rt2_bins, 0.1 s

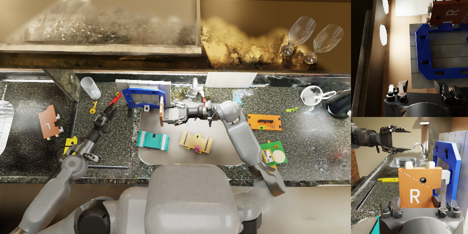R 436 43 156, 2 96 -27, 100 -2 0, 68. L 425 250 265, 89 -45 -5, -3 6 -100, 58. Camera 50 -5 1217, 33 -1 -94, 1 -100 1

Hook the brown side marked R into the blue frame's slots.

0 129 128 128 128 128 128 98 128 128 128 128 128 128 88
